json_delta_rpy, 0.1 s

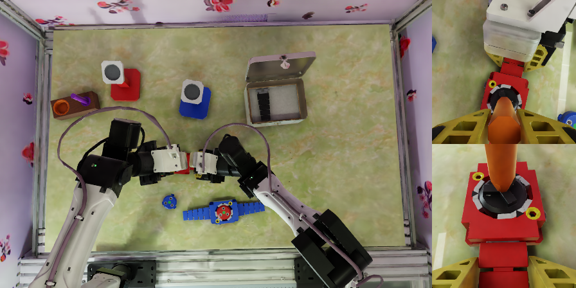R 322 79 14, 7 80 -59, 99 -10 -2, 35. L 329 140 124, 6 -52 -85, -99 -14 1, 18. Camera 307 20 862, 9 0 -100, -2 -100 0

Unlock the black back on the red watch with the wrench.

{"right": {"grip": 0.21}, "left": {"position": {"x": 2.7, "y": -1.2, "z": 0.6}, "rotation": {"roll": -0.1, "pitch": 0.1, "yaw": 2.5}, "grip": 0.03}}
